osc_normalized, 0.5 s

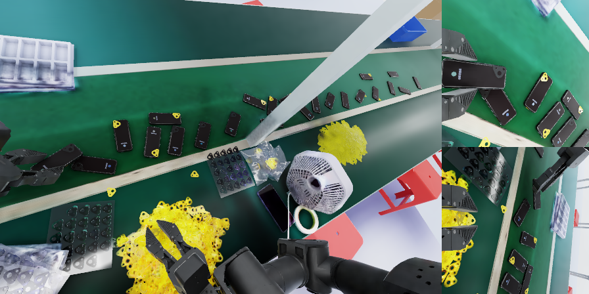R 315 104 82, 77 22 -59, 28 -96 1, 23. L 569 299 54, 30 -46 -84, -84 -54 -1, 47. Camera 297 162 691, 26 -46 -85, -38 -86 34

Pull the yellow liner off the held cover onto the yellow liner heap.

[-0.103, -0.116, -0.049, -0.032, 0.119, 0.130, 0.70, 0.139, 0.050, -0.067, 0.003, 0.000, 0.180, 0.95]
